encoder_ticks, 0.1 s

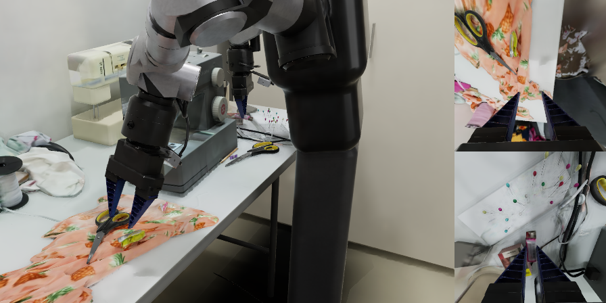R joints -27 -87 45 -92 92 -65 -77, 270 -467 49, -15 0 -99, 1 100 0, 21. L joints -81 100 -104 -136 53 61 128, 281 393 121, 21 22 -95, -93 34 -13, 49. Camera -129 1082 586, 26 -88 -39, -96 -28 0
1735,1055,2556,1006,3097,1304,1169,21,1123,3190,870,502,2650,2746,3504,49

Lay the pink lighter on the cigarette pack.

1683,1050,2607,984,3151,1308,1032,0,1123,3190,870,502,2650,2746,3504,50
